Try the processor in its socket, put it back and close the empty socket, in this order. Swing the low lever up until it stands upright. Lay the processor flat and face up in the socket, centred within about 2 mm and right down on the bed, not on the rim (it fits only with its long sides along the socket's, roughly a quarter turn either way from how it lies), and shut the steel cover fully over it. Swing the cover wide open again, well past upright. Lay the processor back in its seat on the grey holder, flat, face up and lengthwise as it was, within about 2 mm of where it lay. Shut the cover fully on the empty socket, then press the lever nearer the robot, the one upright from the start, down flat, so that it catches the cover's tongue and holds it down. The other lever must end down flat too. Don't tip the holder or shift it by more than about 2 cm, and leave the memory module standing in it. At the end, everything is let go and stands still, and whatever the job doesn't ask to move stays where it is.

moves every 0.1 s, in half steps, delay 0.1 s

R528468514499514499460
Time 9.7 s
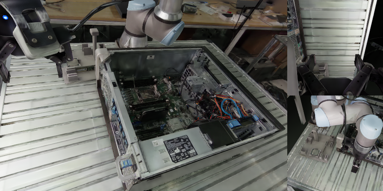C546 R458571314496600504591502540083

R557436530497528497460
R584406543494542497460
R603386552494550497490
R611376558494556497460
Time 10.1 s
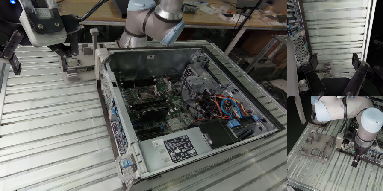C546 R463565316497600504595502532067

R617372561494558497460
R588400547494544497460
R590398546494544497460
R593396548494546497463
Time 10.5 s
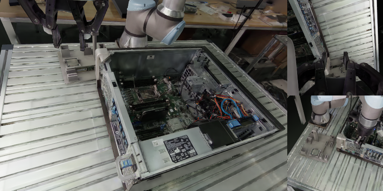C546 R476551323499600502600501510032

R573416537496536499475
R553440526497526497489
R531464517499514499500
R517480508499508499500
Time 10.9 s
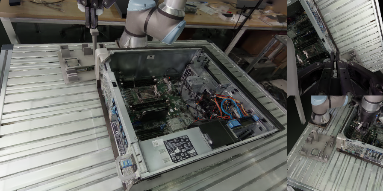C546 R485540328500600500600500493000

R507490504
R504494501
R501496501
hold
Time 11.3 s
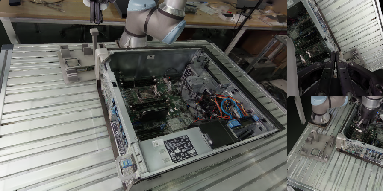C546 R486539328500600500600500491000

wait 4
R506516497
R527556495
R559614496
R596674504
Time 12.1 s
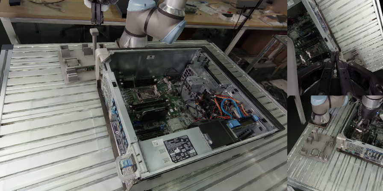C546 R488542328500600500600500492000

R629722522
R608684524
R621698545
R622696563
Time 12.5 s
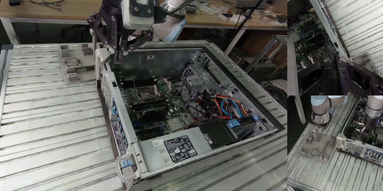C546 R499563329500600500600500492000

R623688575
R603656572
R571606556
R543564536
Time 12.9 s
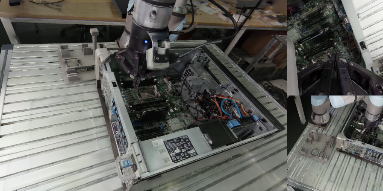C546 R513585336500600500600500492000

R523534520
R510516510
R506508506
R503504503
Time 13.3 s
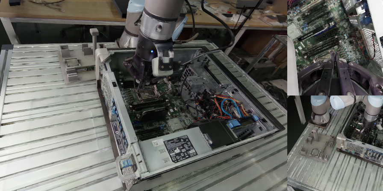C546 R517590339500600500600500492000

hold
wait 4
R501510504500492500500
R503522508500484500500
R504526510500482500500
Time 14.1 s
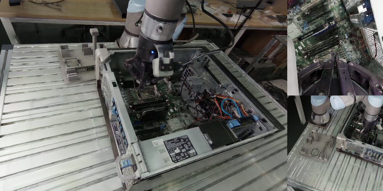C546 R518591340500600500600500492000

R506534511500476500500
R507538513500474500500
R506536511500476500500
R504540510500474500500
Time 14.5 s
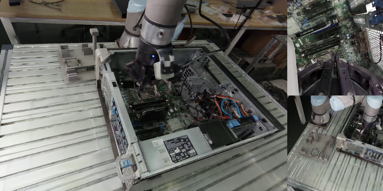C546 R518595341500600500600500501000

R503542506500470500500
R501544504500468500500
R501544501500468500500
R501544501500462500500
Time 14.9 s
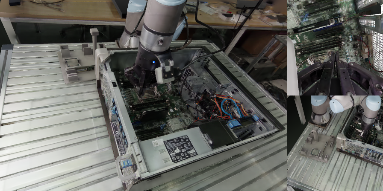C546 R519600342500600500599500515000

R500546500500458500500
R500544500501458501500
R500546500501468501500
R500546500500478500500
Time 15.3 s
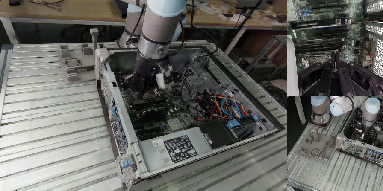C546 R519605342500600500596500529000

R500540500500488500500
R501534501500494500500
R510524504
R518516507
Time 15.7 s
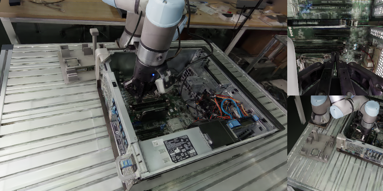C546 R519610342500600500593500536000

R521502507
R521492507
R521480504
R521472504
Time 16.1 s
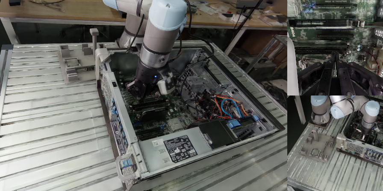C546 R521610343500600500593500536000

R525464502
R528460502
R535458504
R541458507
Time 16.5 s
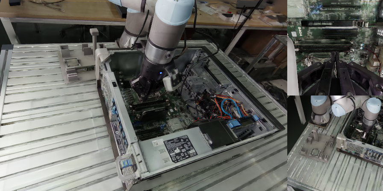C546 R524607343500600500593500536000

R544462509
R545468511
R545472511
R534480508
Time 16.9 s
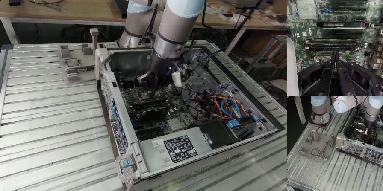C546 R529603345500600500593500536000

R534482508
R535486509
R538486512
R531490508
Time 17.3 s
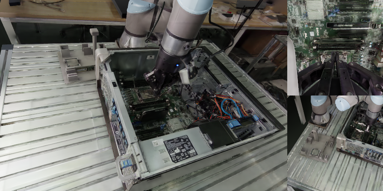C546 R533601346500600500593500536000

R533492509
R534494511
R528494508
R526496508
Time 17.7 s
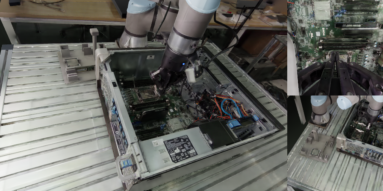C546 R537600347500600500593500536000

R521496507
R507490501
R496482499
R462450496
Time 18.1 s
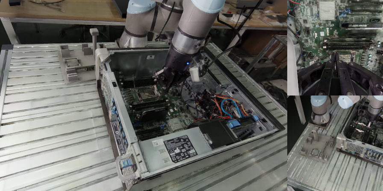C546 R540599348500600500593500536000

R431420497
R405394497
R388378500
R380368500
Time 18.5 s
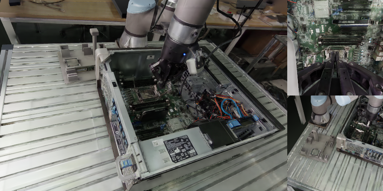C546 R532590348500600500593500536000

R376364502
R405396503
R405396503
R402392503
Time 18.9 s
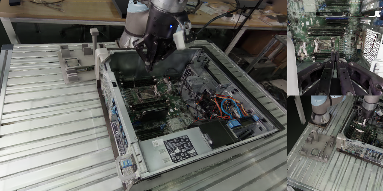C546 R518575348500600500593500536000

R393382501
R383372503
R377366503
R374364503
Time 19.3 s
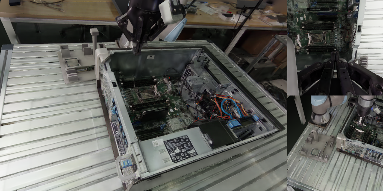C546 R507563348500600500593500536000

R405396503
R436428502
R465458502
R482478502
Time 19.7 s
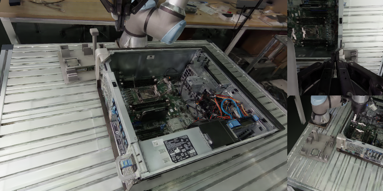C546 R495550348500600500593500536000

R492490500
R496496499
hold
hold
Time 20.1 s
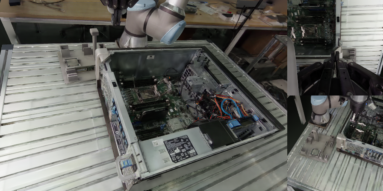C546 R493548348500600500593500536000

R503504500
R503504500
R503504500
R503504500
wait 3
